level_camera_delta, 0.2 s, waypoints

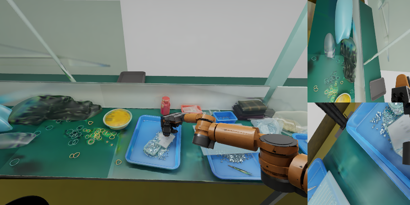R 86 707 609, -9 82 -56, -8 -57 -82, 0, tips -101 -88 132, -85 -94 131, -43 -76 100, -38 -90 41, -19 -109 34. L -652 -9 699, -5 81 58, -60 -49 63, 49, tips -96 74 149, -102 124 152, -77 141 150, -38 91 41, -19 109 34. Base. Camera 1549, 0 59 81, 100 0 0

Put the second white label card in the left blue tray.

R496486507500501500560t504516518i476462524m459427551r500500499l500500500 L500500500500500500499t500499501i501499500m501499500r500500501l500500501 B500500499
